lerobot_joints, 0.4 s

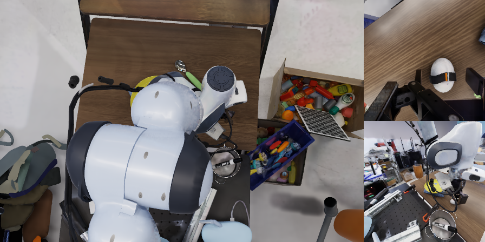R joints 5 32 -17 -133 28 163 -6, 475 -143 40, -1 -1 -100, 50 87 -1, 66. Camera 209 -75 1169, 20 3 -98, 8 -100 -1
{"j1.pos": 5.1, "j2.pos": 31.6, "j3.pos": -17.3, "j4.pos": -133.4, "j5.pos": 27.9, "j6.pos": 162.7, "j7.pos": -6.2, "grip.pos": 76}

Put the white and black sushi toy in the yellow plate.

{"j1.pos": 1.8, "j2.pos": 35.9, "j3.pos": -13.9, "j4.pos": -130.1, "j5.pos": 29.9, "j6.pos": 164.7, "j7.pos": -8.5, "grip.pos": 76}
